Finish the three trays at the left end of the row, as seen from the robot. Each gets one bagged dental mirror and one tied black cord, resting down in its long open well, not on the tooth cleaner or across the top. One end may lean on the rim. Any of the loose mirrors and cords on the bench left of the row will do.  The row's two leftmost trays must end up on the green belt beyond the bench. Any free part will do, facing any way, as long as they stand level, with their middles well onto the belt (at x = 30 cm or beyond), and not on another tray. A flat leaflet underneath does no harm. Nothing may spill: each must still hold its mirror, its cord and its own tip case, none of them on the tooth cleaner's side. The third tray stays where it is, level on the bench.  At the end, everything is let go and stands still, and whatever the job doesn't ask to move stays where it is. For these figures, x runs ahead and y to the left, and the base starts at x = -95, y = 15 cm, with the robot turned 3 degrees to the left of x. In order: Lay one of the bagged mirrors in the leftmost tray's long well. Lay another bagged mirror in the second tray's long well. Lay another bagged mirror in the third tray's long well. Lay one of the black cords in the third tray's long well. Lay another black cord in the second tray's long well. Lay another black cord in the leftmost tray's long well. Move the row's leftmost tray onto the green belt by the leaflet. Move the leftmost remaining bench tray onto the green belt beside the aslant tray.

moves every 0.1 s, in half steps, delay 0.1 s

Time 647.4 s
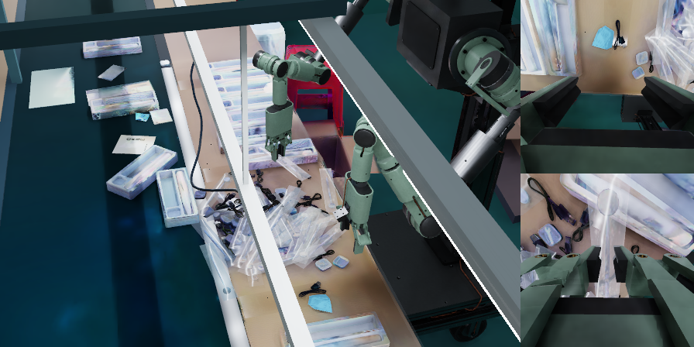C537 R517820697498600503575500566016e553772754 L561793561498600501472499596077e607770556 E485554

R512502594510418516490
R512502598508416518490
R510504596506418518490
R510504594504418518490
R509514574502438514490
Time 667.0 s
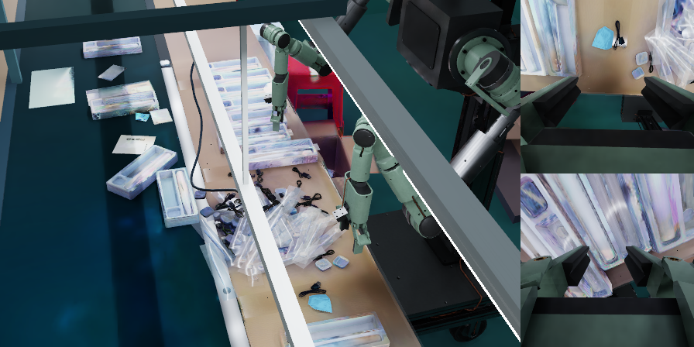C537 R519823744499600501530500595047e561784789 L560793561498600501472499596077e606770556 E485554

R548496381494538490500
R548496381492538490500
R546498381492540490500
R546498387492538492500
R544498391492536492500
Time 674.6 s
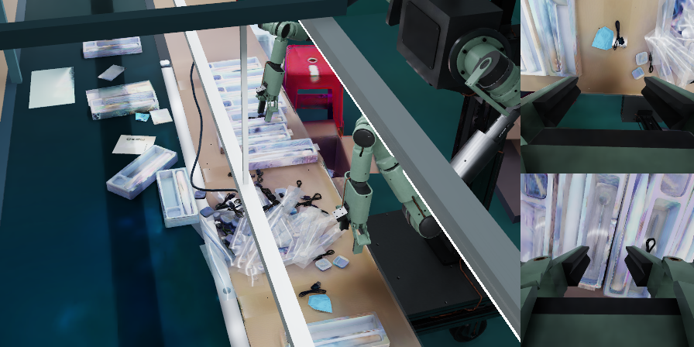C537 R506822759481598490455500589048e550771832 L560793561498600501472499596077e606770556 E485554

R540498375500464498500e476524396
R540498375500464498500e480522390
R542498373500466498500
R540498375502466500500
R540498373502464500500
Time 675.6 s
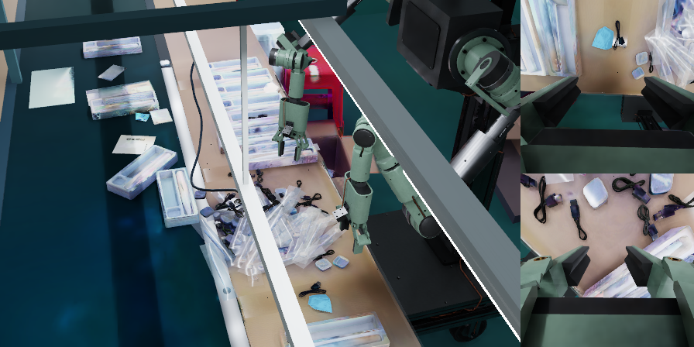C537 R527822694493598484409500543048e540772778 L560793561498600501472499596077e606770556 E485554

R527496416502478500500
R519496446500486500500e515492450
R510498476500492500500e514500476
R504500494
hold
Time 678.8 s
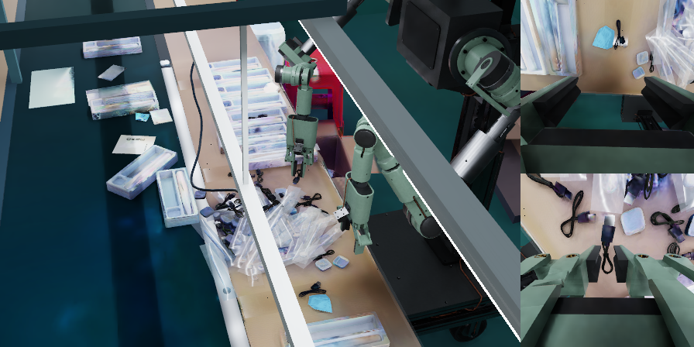C537 R533825681496599484404500527017e542771766 L561793561498600501472499596077e607770556 E485554

R476472580510534496490
R468492609514544494490
R463500625516548490490
R463500627514550490490
R463500629514552488490e507516560
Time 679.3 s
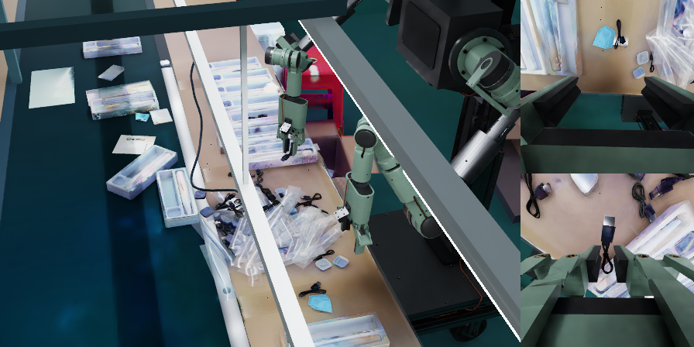C537 R526820705498600497419500559017e539771775 L561793560498600501471499596077e607770556 E485554

R465500629514552486490e507512560
R465500627510552486490
R465500629510552484490
R465502627508550484490
R466502621506548484490
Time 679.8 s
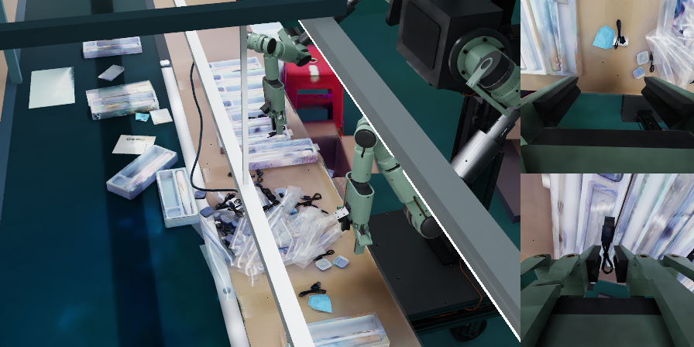C537 R516820739511599506456500590017e539773791 L561793560498600501471499596077e607770556 E485554

R476512592504538488490
R485522564502526490490
R493538530502512494490
R498548510
R500538500
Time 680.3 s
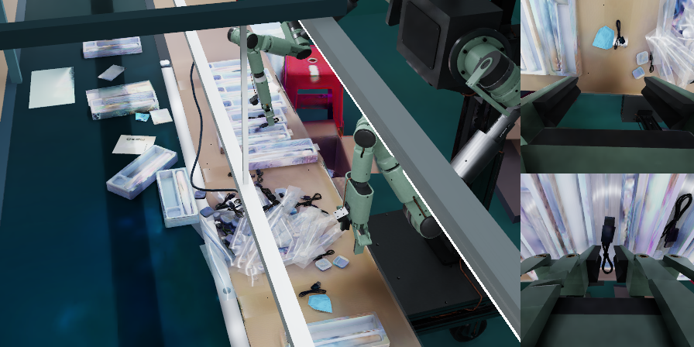C537 R511825757521598505480500598017e541773804 L561793561498600501472499596077e607770556 E485554

R500524500
R500510500
hold
hold
hold
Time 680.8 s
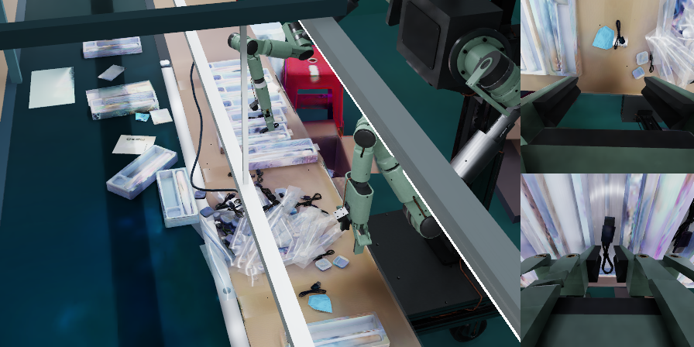C537 R511830757521598505480500598017e543775805 L561793561498600501472499596077e607770556 E485554

R500500500500500500533
R500500500498500500533
R500500500498500500530
R500500500500500500512
hold
hold
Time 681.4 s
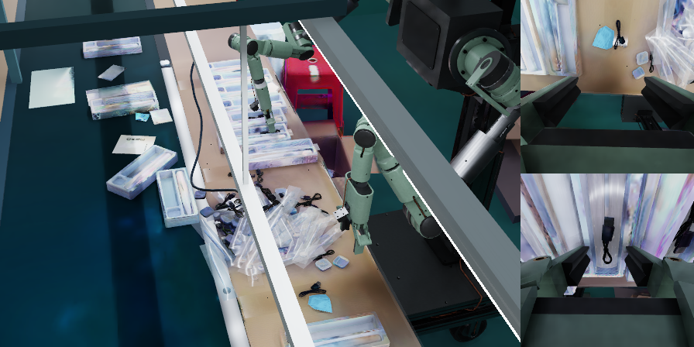C537 R512830757522598504480500598048e543775805 L561793561498600501472499596077e607770556 E485554

hold
R500488500
R502478500
R500466496500496502500
R496456492500494502500
R491470462498474506500
R487488434498454510500
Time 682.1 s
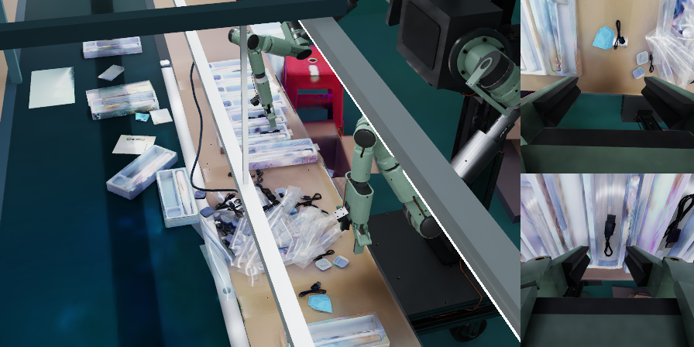C537 R511824755520598506474500597048e540773802 L560793561498600501472499596077e607770556 E485554

R482496406494436512500
R478496388492424512500
R476498382490420512500
R478498380488420512500
R478498382486422510500
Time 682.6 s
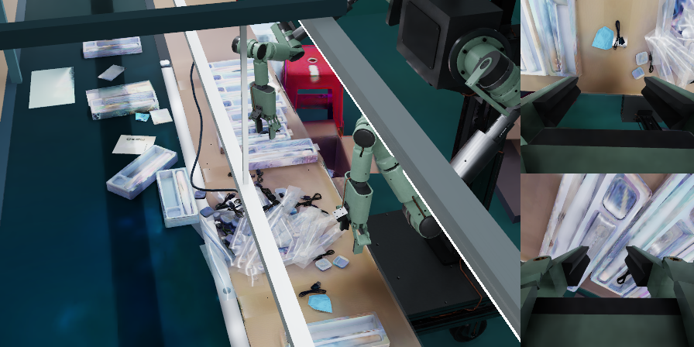C537 R506823729506600506421501561048e532768788 L560793561498600501472499596077e606770556 E485554

R478498380486420508500
R480496386486424506500
R482496392484430502500
R485498424488452500500e497484456
R491498452494472500500e505494464
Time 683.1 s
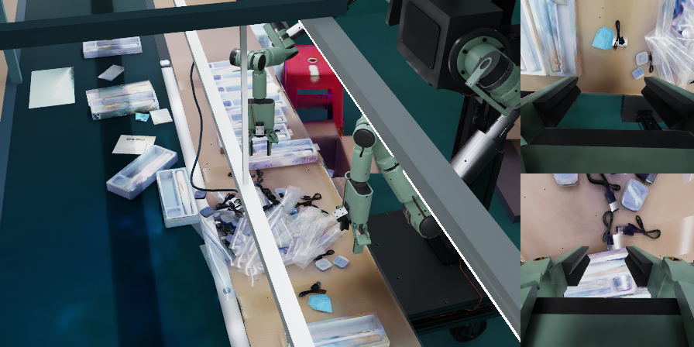C537 R501822700501600494400501496048e526761775 L560793561498600501472499596077e606770556 E485554

R498498478498486500500
R500498494
hold
hold
hold
R500508508500504500490
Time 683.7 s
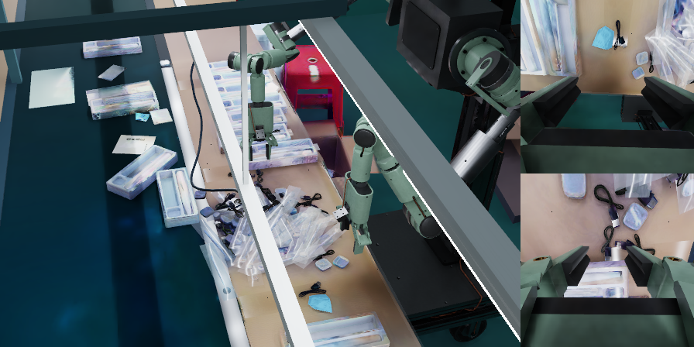C537 R501823696502600492401501487048e527760772 L560793561498600501472499596077e607770556 E485554

R500518514500508500490
R500540522500510500492
R500556526500510500500
R500558518500506500500
R500552506
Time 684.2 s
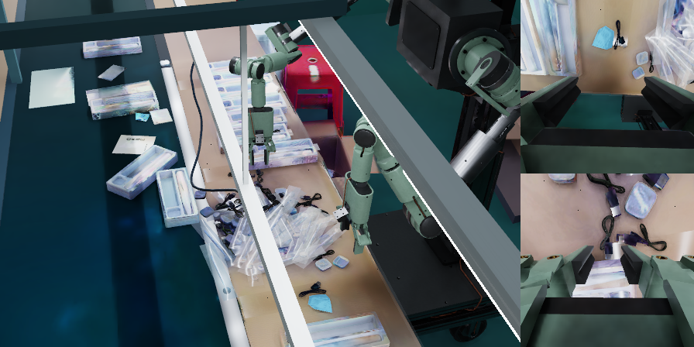C537 R500831699501600491400500493036e530764775 L560793561498600501472499596077e607770556 E485554

R502538500e520516496
R502526500e516512494
R502514500
R500506500
hold
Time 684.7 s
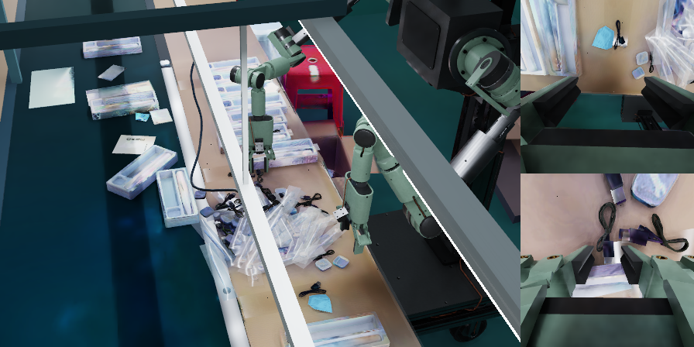C537 R500839700501600492400500494036e533767776 L560793561498600501472499596077e607770556 E485554

hold
hold
hold
R500500500500500500463
R500500500500500500463
R500500500500500500473
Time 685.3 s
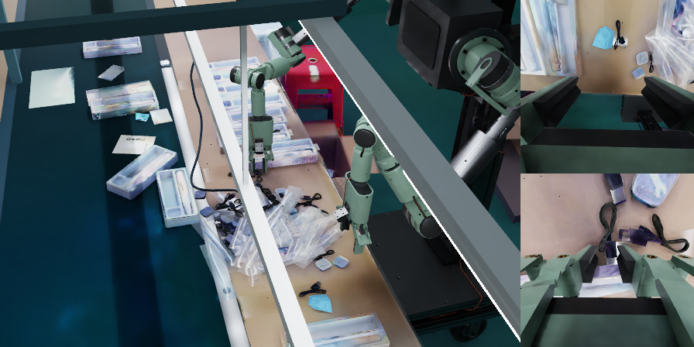C537 R500839700501600492400500494025e533767776 L560793561498600501472499596077e607770556 E485554

R500500500500500500476
R500500500500500500476
R500500500500500500476
R500486500
R500470500
R500440502
R500414500
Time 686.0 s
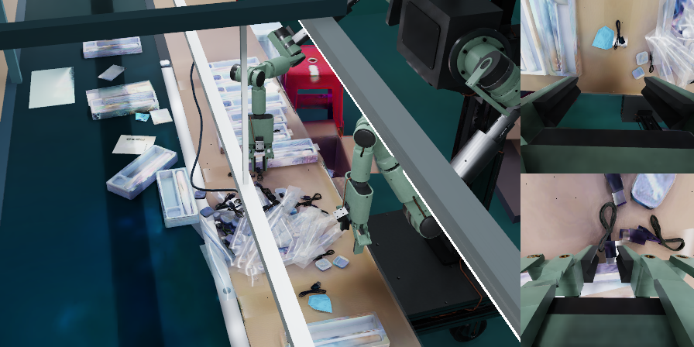C537 R501835701501600492400501494024e532766776 L560793561498600501472499596077e607770556 E485554

R510422508502512500490
R520440520506526500490
R543470541510550498490
R561490555514568498490
R575502565516576494490e558544493
